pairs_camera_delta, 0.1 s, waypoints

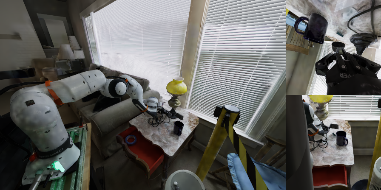R 291 196 1012, 90 36 24, -17 -23 96, 20. Camera 744, 0 -89 -45

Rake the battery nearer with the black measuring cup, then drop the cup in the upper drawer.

position x=+11 y=+2 z=+3 rotation rx=+0.2 ry=-0.3 rz=+0.8 grip=-20
